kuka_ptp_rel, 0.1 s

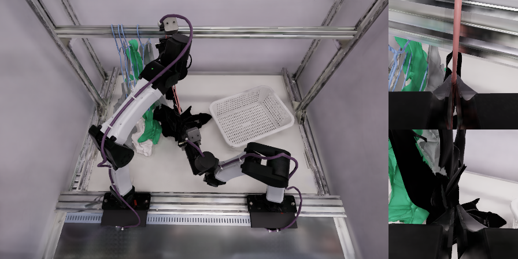R joints 73 106 41 83 51 -16, 254 64 215, 91 36 20, 36 -93 2, 4. L joints -39 106 124 -38 -54 -16, 451 121 421, 93 30 -21, 30 -95 -3, 5. Camera -178 4 957, 50 2 -87, 2 -100 -1

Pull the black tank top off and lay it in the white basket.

R: PTP_REL {A1 -1.82, A2 -0.07, A3 -0.35, A4 0.20, A5 -2.65, A6 0.61}
R: GRIP(0.0)
L: PTP_REL {A1 0.02, A2 0.08, A3 0.15, A4 -0.11, A5 -0.09, A6 0.00}
L: GRIP(0.0)
